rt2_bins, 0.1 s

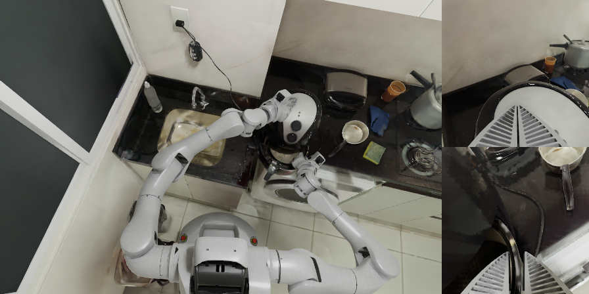R 501 -402 84, 64 -23 -73, -60 -74 -29, 19. L 664 -300 333, 61 -65 -45, -73 -68 0, 0. Camera 16 9 1289, 40 0 -92, 4 -100 1

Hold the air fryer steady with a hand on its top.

0 129 128 128 128 128 128 255 128 128 128 128 128 128 255
